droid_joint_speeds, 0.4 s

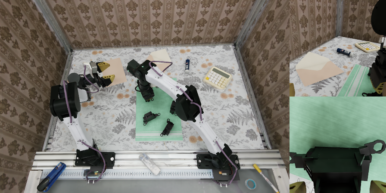R joints 46 144 139 -80 4 112, 355 54 67, 10 1 -99, -91 -41 -10, 56. L joints 14 116 49 87 77 -23, 419 241 183, 43 -90 7, -90 -43 6, 77. Camera -146 -2 943, 47 6 -88, 3 -100 -5

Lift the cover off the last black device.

[0.00, 0.02, 0.04, -0.02, 0.00, 0.01, 0.41, 0.00, 0.00, 0.00, 0.00, 0.00, 0.00, 0.18]
